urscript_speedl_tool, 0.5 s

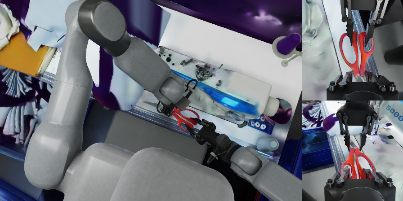R 151 1258 115, -53 70 48, 63 -5 77, 34. L 91 1262 160, 15 98 -13, -61 -1 -80, 33. Camera 1340, 0 99 16, 100 0 0

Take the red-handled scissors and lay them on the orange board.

speedl(in_tool([0.002, 0.000, -0.012, 0.00, 0.01, 0.00]), a=5) # right
rq_move(127) # right
speedl(in_tool([0.001, 0.000, 0.000, 0.00, 0.00, 0.00]), a=5) # left
rq_move(255) # left
